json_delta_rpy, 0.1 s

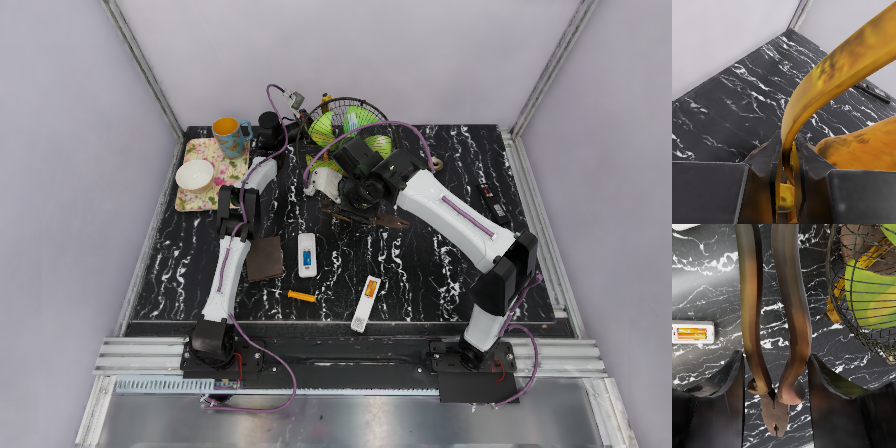R 285 -28 222, 31 33 -89, 95 -20 26, 49. L 641 45 124, 39 -92 8, -84 -31 44, 9. Camera -176 9 951, 51 2 -86, 1 -100 -2

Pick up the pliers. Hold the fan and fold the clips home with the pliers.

{"right": {"position": {"x": -4.1, "y": 0.0, "z": -14.3}, "rotation": {"roll": -1.2, "pitch": 1.8, "yaw": 1.7}, "grip": 0.06}, "left": {"position": {"x": 2.6, "y": 0.9, "z": 0.0}, "rotation": {"roll": 0.0, "pitch": -0.2, "yaw": 0.8}, "grip": 0.00}}
